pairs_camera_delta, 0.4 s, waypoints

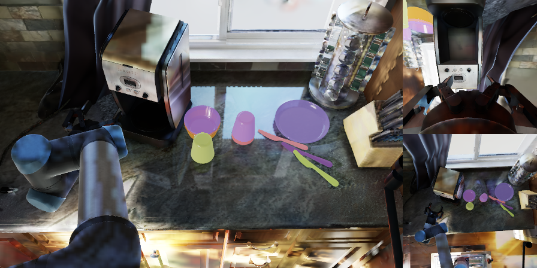R -263 -70 977, 32 -76 56, -95 -26 19, 85. Camera 997, 0 -58 -81

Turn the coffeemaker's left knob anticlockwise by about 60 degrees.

position x=+20 y=-45 z=+34 rotation rx=+0.2 ry=+0.0 rz=+0.0
